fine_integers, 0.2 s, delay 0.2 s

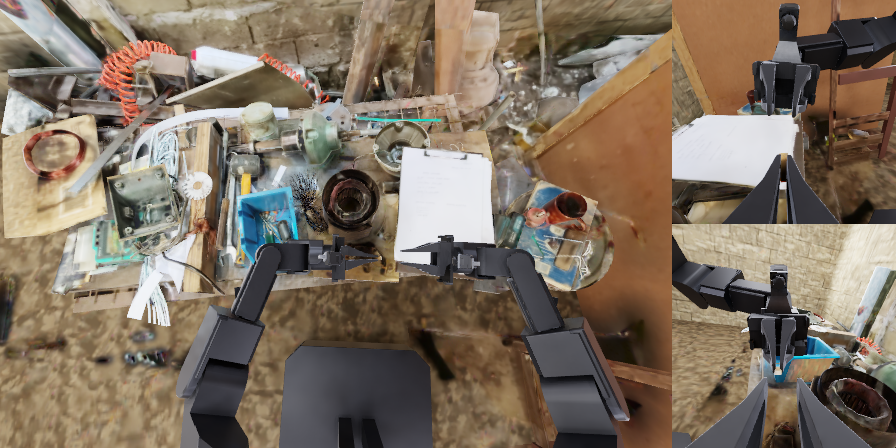R 475 -46 236, 0 100 0, 98 0 18, 22. L 473 23 215, 3 -100 -2, -99 -3 -16, 5. Camera 374 99 885, 25 1 -97, 4 -100 0
47486,-4594,23587,-11196,-13443,-13461,2214,47282,2271,21494,11609,-13303,13406,469

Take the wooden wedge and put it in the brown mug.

47771,-3764,23020,-11169,-13312,-13339,2161,47767,1207,22075,11281,-13428,13334,0
